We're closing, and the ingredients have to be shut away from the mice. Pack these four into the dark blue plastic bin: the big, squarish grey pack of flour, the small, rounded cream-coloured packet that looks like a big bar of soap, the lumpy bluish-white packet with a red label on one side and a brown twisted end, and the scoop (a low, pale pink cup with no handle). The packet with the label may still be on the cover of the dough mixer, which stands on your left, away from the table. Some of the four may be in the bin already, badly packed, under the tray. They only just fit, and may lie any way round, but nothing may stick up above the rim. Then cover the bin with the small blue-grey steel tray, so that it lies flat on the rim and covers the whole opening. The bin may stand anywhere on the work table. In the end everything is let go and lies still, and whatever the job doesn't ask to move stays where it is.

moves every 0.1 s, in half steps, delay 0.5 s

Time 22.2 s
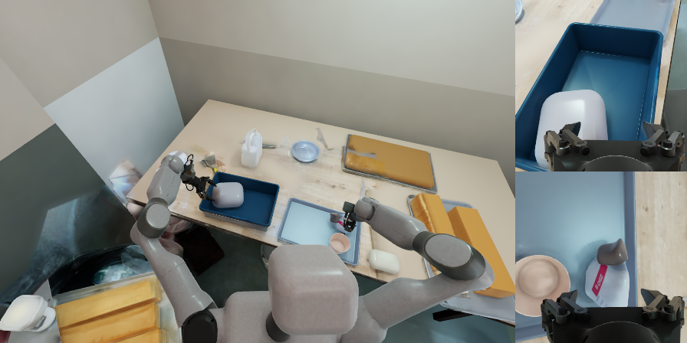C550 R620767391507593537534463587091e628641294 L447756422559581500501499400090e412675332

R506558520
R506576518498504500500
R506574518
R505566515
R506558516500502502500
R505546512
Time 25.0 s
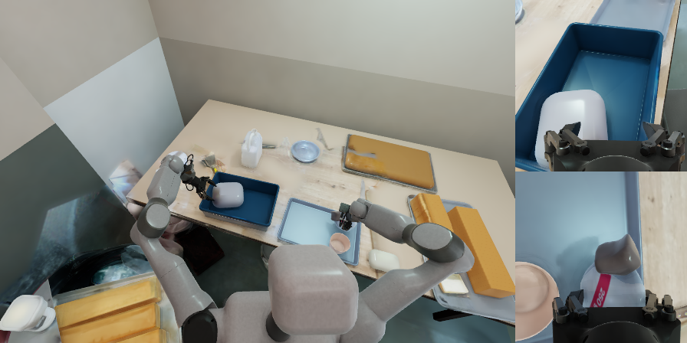C550 R622777397508594535536465586072e628647305 L447756422559581500501499400090e412675332

R426492527503438478490
R426492527504438476490
R427488530504438474490
R427488530505438472490e465488525
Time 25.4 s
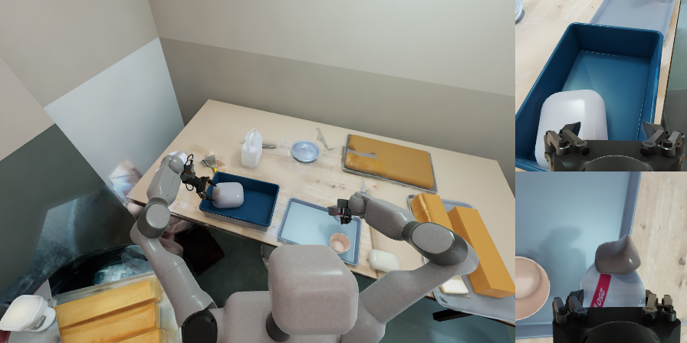C550 R613767402507592539502461592072e622640303 L447756422559581500501499400090e412675332

R427488530507438473460e468492523
R423492529506438475460
R425492529507438473460
R425490531507440471490
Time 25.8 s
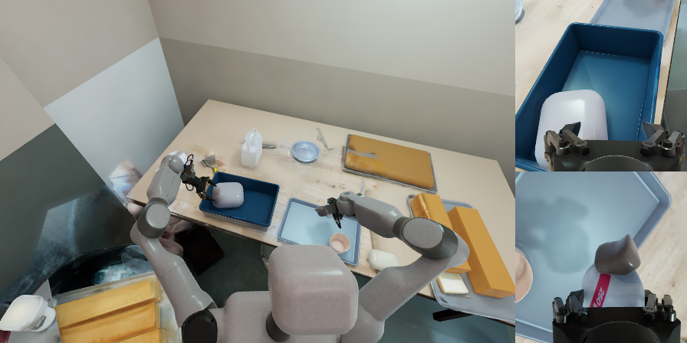C550 R598767406502590543456462582069e617638307 L447756422559581500501499400090e412675332

R425488529509440471490
R425488531509440469490
R427490532509440469490
R422488533511440470490e459500523
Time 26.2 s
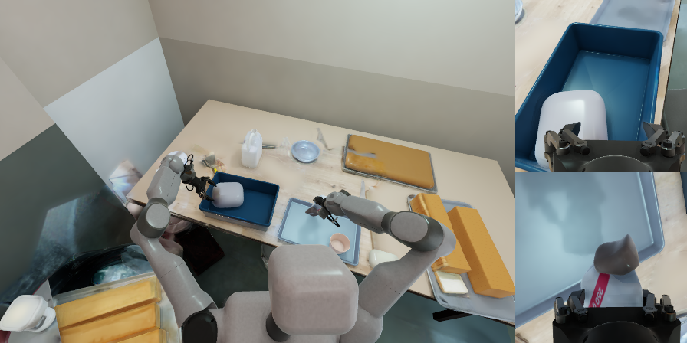C550 R586766411499589546423470556069e610636312 L447756422559581500501499400090e412675332

R424488533512442468490e468504523
R418488534511442470490
R418488534514442468490
R420486534516444467490
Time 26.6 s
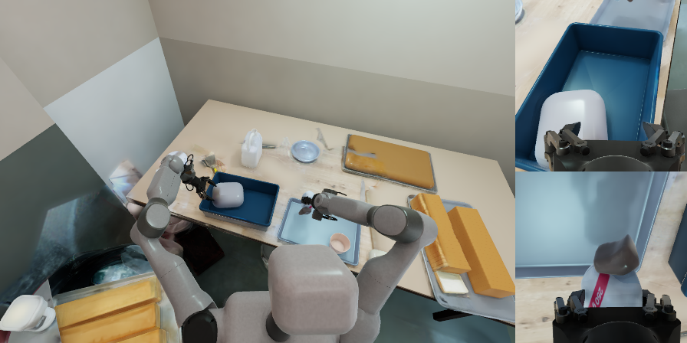C550 R570765416496586550401489511068e599634317 L447756422559581500501499400090e412675332

R418488532516444467490e480514524
R418488534516444467490e493522527
R415488535515446471490
R417488536518446467490
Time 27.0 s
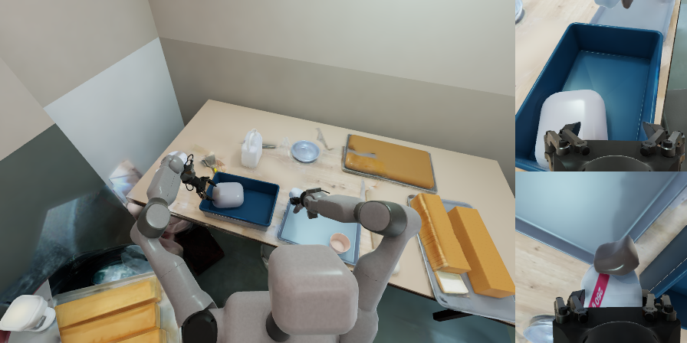C550 R557764421493584554404509474068e592634321 L447756422559581500501499400090e412675332

R415486535521444464490e467516525
R414488531521446464490e477522525
R410490532520448468490
R413492530521448464490
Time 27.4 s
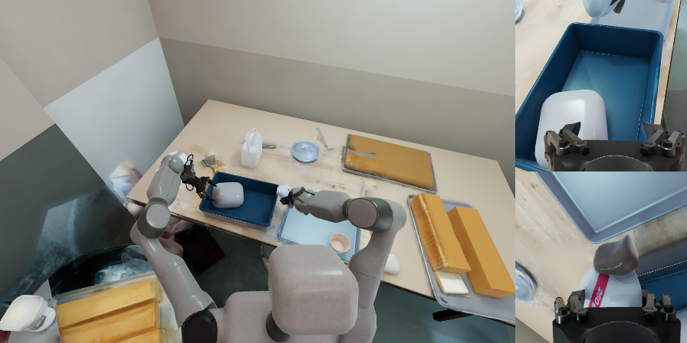C550 R541762428489580559430537438068e585637327 L447756422559581500501499400090e412675332

R412488532523448462490e454518520
R416488531523452464490e468522521
R417488529522454470490
R439490522516466477490
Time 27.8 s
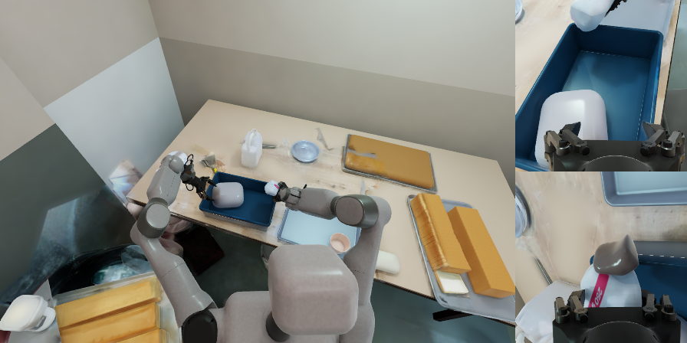C550 R525760435485574565470559425068e577640331 L447756422559581500501499400090e412675332

R459492515512478482490e495516513
R481494510506490491490e514514512
R488494505
R496490507
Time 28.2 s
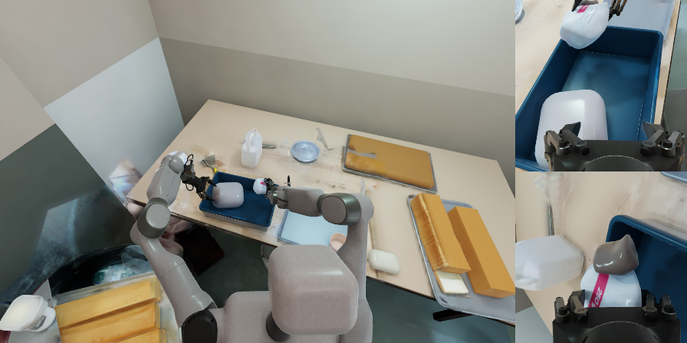C550 R509758441479568570513573433068e569643335 L447756422559581500501499400090e412675332

R497490505
R497492503
R497492503
R497492503
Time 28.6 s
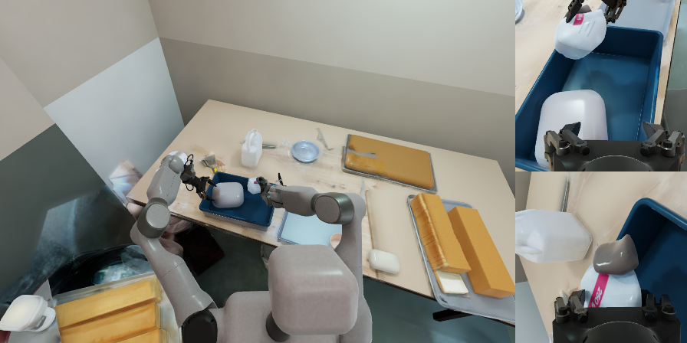C550 R505759442478567571525574437068e567645336 L447756422559581500501499400090e412675332

R497492503
R499494504
hold
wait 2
R501532496
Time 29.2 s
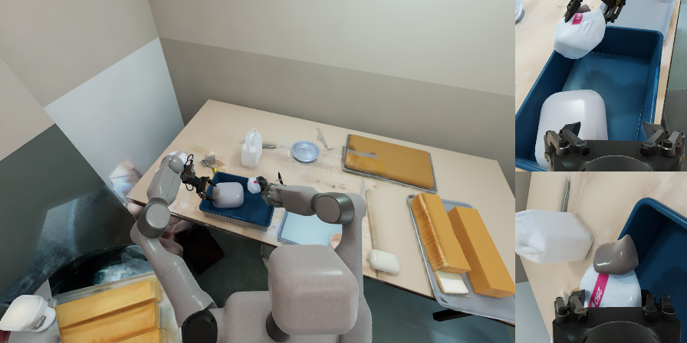C550 R504758443478567571524574437068e567645336 L447756422559581500501499400090e412675332

R502564492
R505590489e524562545
R503594488e534570547
R499588494
R501584496
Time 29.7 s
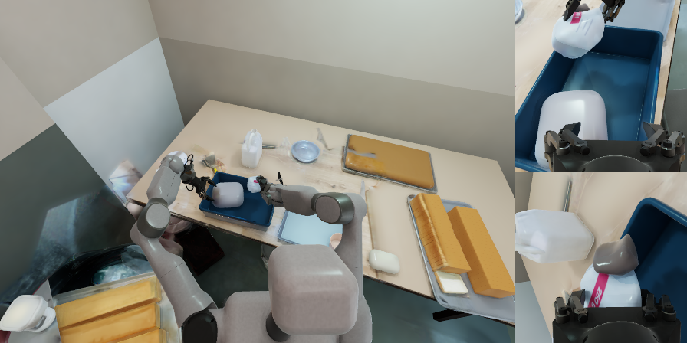C550 R504758443477566572524575438068e567646337 L447756422559581500501499400090e412675332

R501572496e521562532
R501562494e530562528
R499546496
R502536499
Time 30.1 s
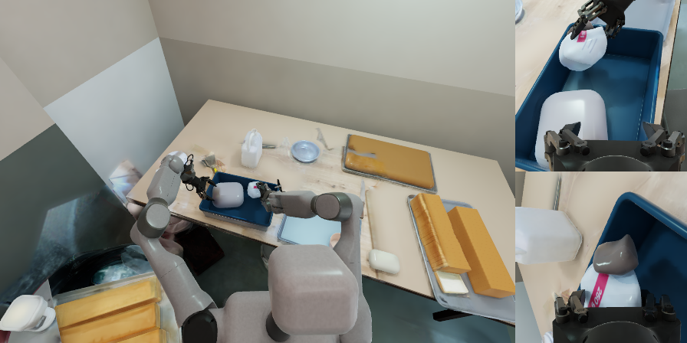C550 R504772443478566572525575439068e570656344 L447756422559581500501499400090e412675332

R500522500e528536513
R499518498e536538511
R501512496499502504523
R501508496500500502523
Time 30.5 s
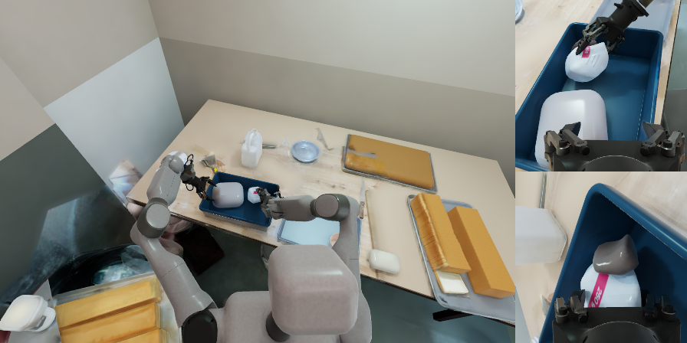C550 R504784442478566571525575438067e574666349 L447756422559581500501499400090e412675332

R501504496500500500520
R499506494498500500507
R499508494
R499506494
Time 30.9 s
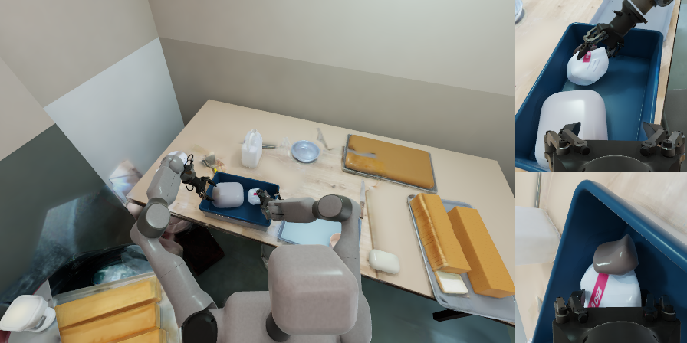C550 R504788443478566572524575438068e577672351 L447756422559581500501499400090e412675332

R499506496
R499504496
R499504498
hold
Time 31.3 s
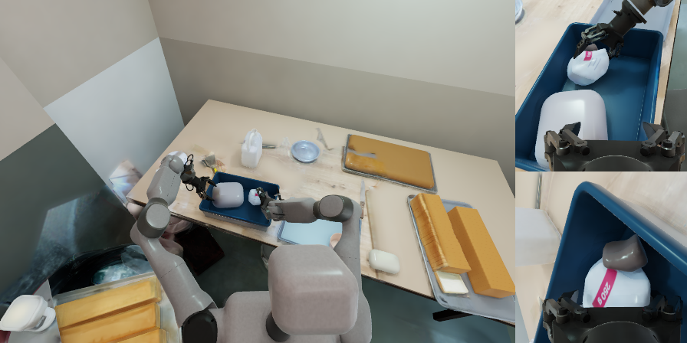C550 R505788443477566572524575439089e579673351 L447756422559581500501499400090e412675332

hold
hold
hold
R506484483
R514470468
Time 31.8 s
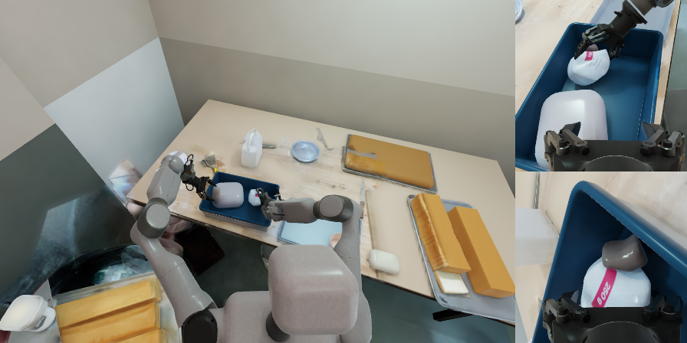C550 R505788442477566571524575438089e579673351 L447756422559581500501499400090e412675332

R518456459
R522452460e550468479
R523436454e556458470
R525424448
R533416446497502505500
R540418444494506509500
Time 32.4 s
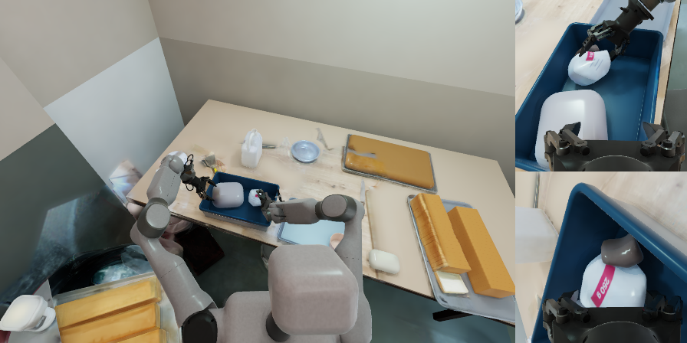C550 R506786438478567571524574438089e581670350 L447756422559581500501499400090e412675332

R565442454483516521500e576450438
R578466457472522530500e592470436
R602486467465530533500
R604496469460532538500
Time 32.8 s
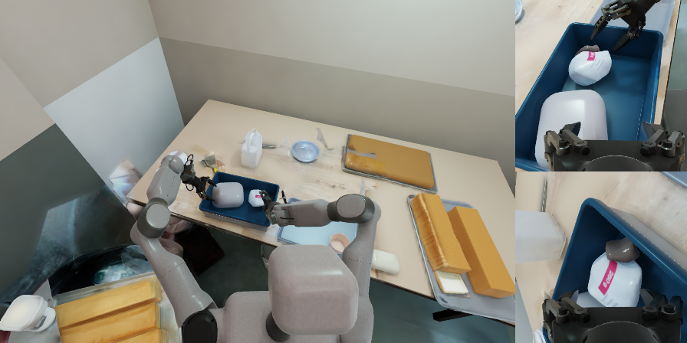C550 R510774428477567571524574437089e591661344 L447756422559581500501499400090e412675332

R610500471461536542500
R616500472463540543500
R617502466464542541496
R618502464466544539500
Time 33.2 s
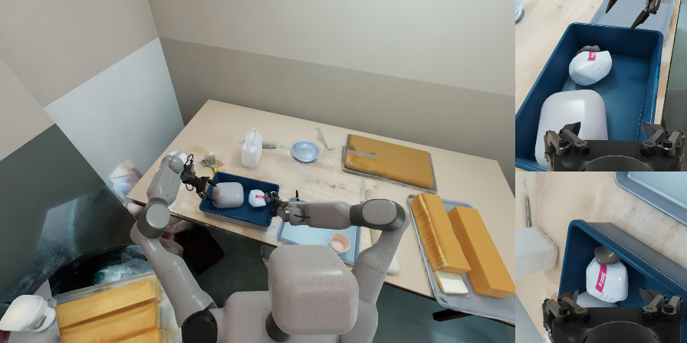C550 R522766417474574562506565424089e606653332 L447756422559581500501499400090e412675332

R621502465468546538495
R622504463470548538500
R627504460473552537500
R629504459475554535500
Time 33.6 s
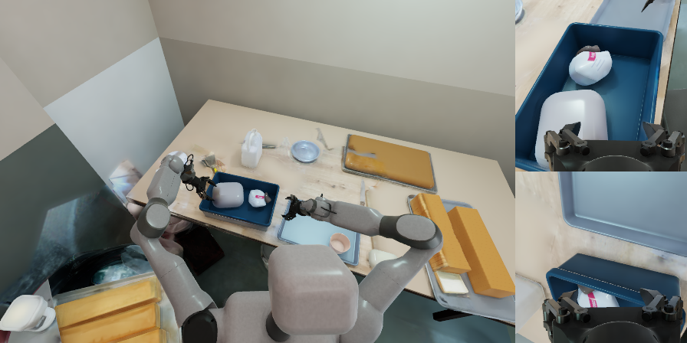C550 R542767409465582546471538412089e628659318 L447756422559581500501499400090e412675332

R628502456480556532500e565672347
R625500458484558531500e516492382
R579494486491548520495
R582498493493536502495e485414470
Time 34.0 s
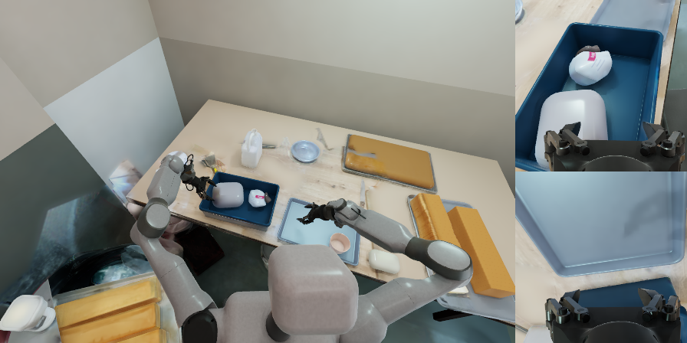C550 R568769399459582539435503424084e647674296 L447756422559581500501499400090e412675332

R551494500499516496500e492454484
R515500495e499498494
hold
hold
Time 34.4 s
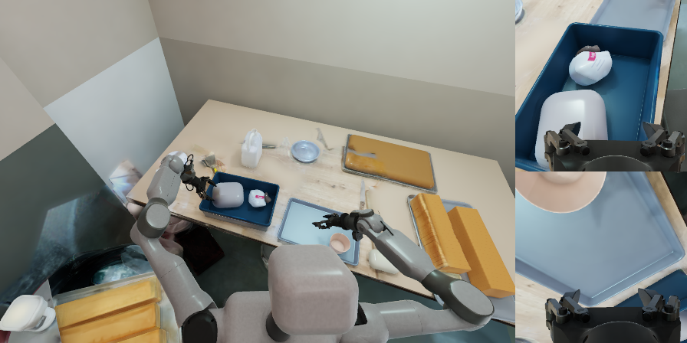C550 R585771391456580542417482447084e656688277 L447756422559581500501499400090e412675332

hold
hold
hold
hold
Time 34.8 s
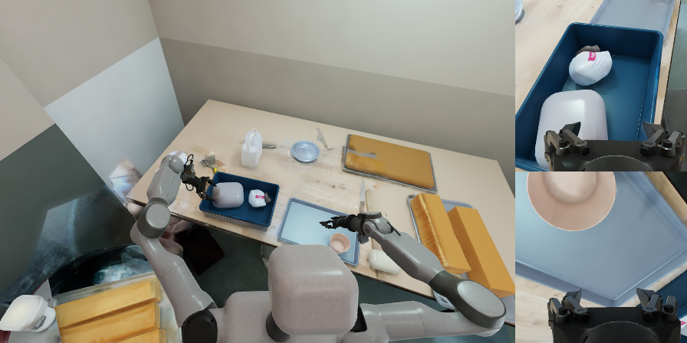C550 R593771391462581545411481457080e654678274 L447756422559581500501499400090e412675332

hold
R496500499e500502500
R485502503501502502500e501510504
R470502507501502506500e504520507
R453504507500504508500e507534512
R447504508502506511500e507544512
R438506502501508513500e508554508
R442504501499512514500e509564506
R447502498498514516500e508572500
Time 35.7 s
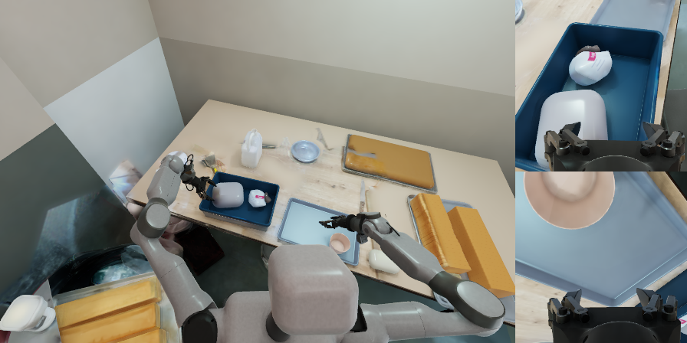C550 R592771392462580546411481458080e654680274 L447756422559581500501499400090e412675332

R463502493496518516500e507576489
R479504485494522515500e503578478
R497504479493526513500e500578465
R518512467489530510500e497572452
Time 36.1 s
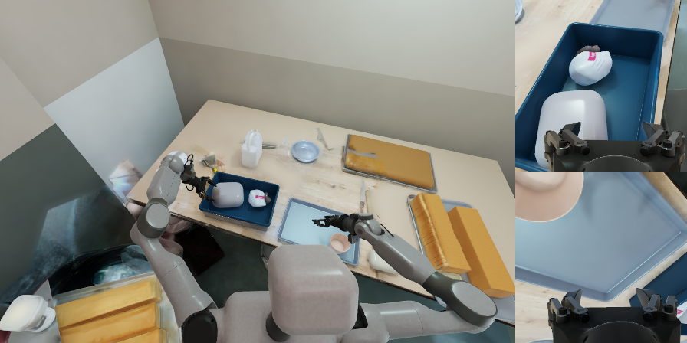C550 R583771394460577549410477463080e656689276 L447756422559581500501499400090e412675332

R536508463490530508500e493566443
R556508456490532506500e492558432
R573516443487534503500e488548423
R584516432486534499500e485536418
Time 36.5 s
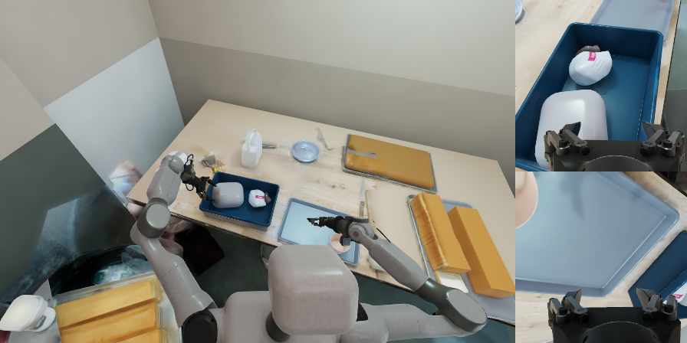C550 R578771392462575554408467480080e657704272 L447756422559581500501499400090e412675332

R593514428485534494500e483524418
R595514422485532492500e482514422
R591510421486528490500e481506424
R585508422486526490500e481498432
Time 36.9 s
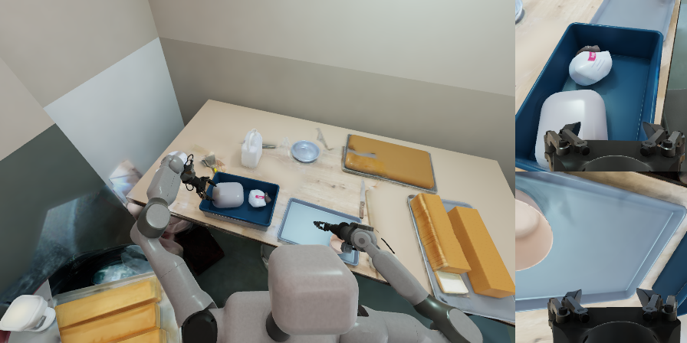C550 R587772386471578556406465501080e655715263 L447756422559581500501499400090e412675332

R573504429488522489500e483492441
R560502438490518489500e485490451
R542500453491512494500e488492464
R525500471495508497500e493494478
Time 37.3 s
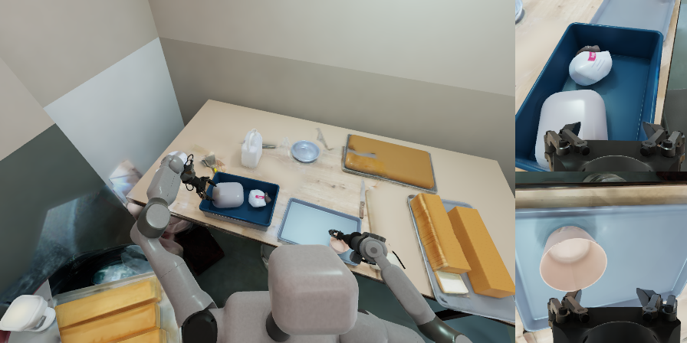C550 R608775370490585551408472528080e652719247 L447756422559581500501499400090e412675332

R509500488e496498489
R499500496
hold
hold
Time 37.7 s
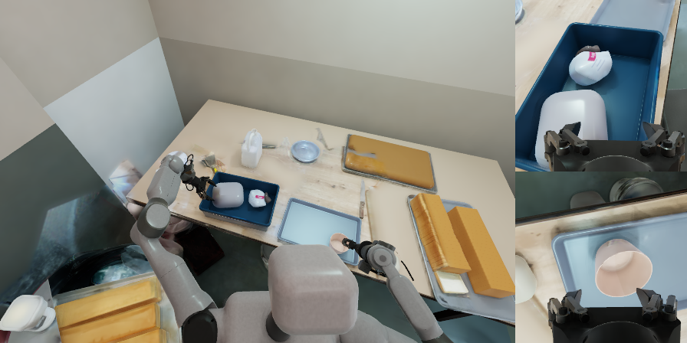C550 R620775359502589546411480541080e649718238 L447756422559581500501499400090e412675332

hold
R498528508500500500465
R498556518500500500465
R498566518498498501463
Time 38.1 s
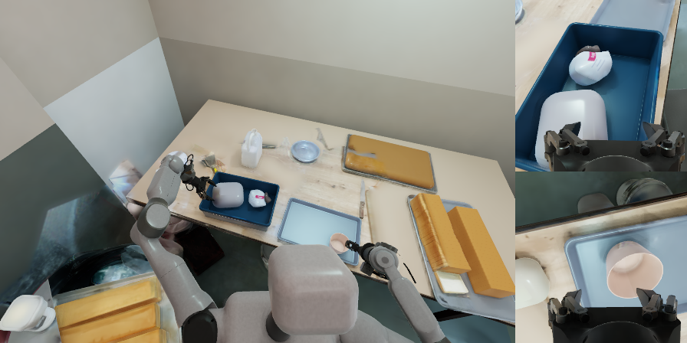C550 R622775356504589545412482543080e649718236 L447756422559581500501499400090e412675332

R500558516498498501481
R503546515498500500491e514470526
R503538513e516468528
R502528509
R503518505
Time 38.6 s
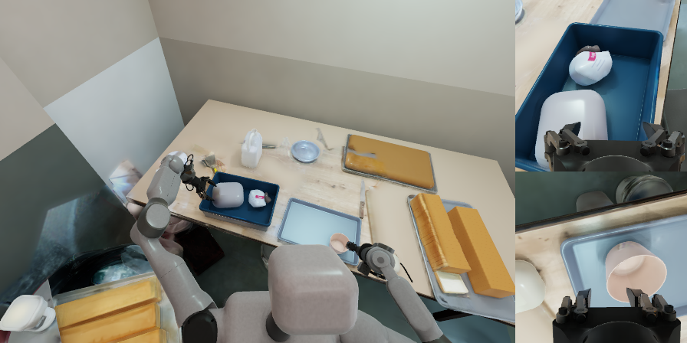C550 R622782359503589546412481543043e650716238 L447756422559581500501499400090e412675332

R500508502498500500465
R500504502500500500465
R500502502500498500476
R502502500500500500495
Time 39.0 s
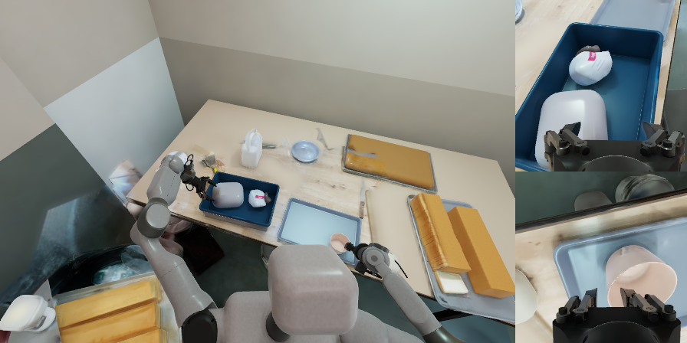C550 R623790362503589545412482543035e652713241 L447756422559581500501499400090e412675332

hold
hold
hold
hold
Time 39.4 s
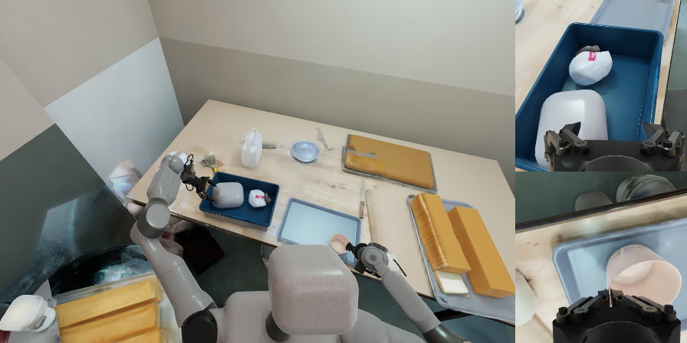C550 R622790363503589545412482543005e652712243 L447756422559581500501499400090e412675332

hold
hold
hold
R500472500
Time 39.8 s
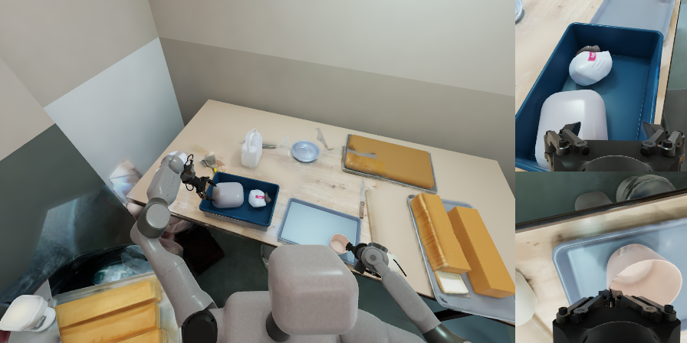C550 R622790363503589545412482543004e652713243 L447756422559581500501499400090e412675332

R500444500
R487414511504496501497
R478404515503494503497
R443420532503490505497
R411438547504484509497e523472569
R379460551502476511497
R368476553502476511497
R361482555500476508497
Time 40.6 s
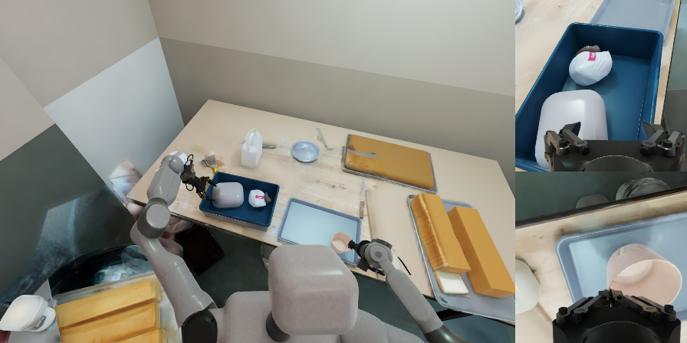C550 R622780362502590543412482543004e652713244 L447756422559581500501499400090e412675332

R362484553497476505497
R361482555497478503497
R359482555498480501497
R358482552498480500497
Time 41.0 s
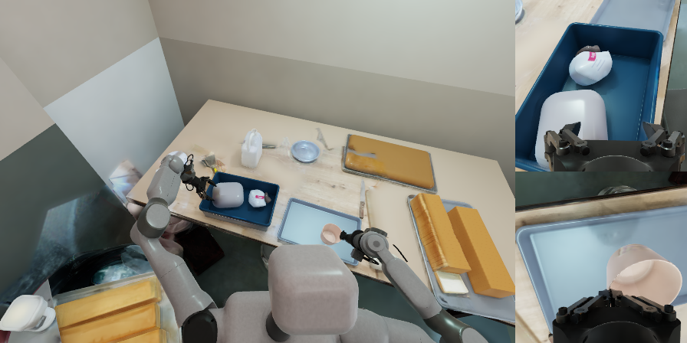C550 R604770370492589544409475534004e655708257 L447756422559581500501499400090e412675332

R356482552499480498497
R356482554501482496497
R356484552501484494497
R354484550501486494497
